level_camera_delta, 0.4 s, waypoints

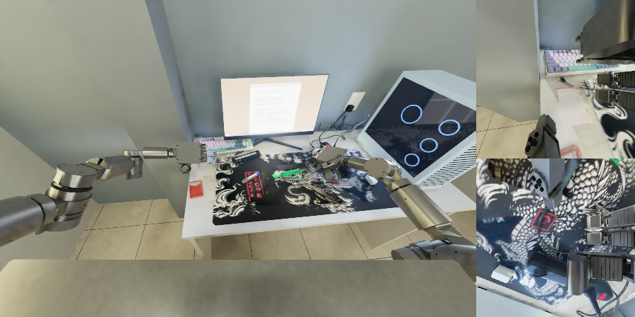R 453 650 531, 30 95 -12, 3 -14 -99, 58, tips -60 -58 142, -74 -124 140, -51 -144 139, -6 -90 64. L -198 611 556, -22 90 38, 82 -4 57, 93, tips -60 63 142, -80 166 130, -58 193 128, -11 105 32. Base. Camera 686, 1 72 69, 100 -1 0

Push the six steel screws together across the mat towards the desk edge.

R496499507500503500503t500500500i499499501m500500500 L500499501499500499502t500501500i500499500m500500500r500500500 B500500501
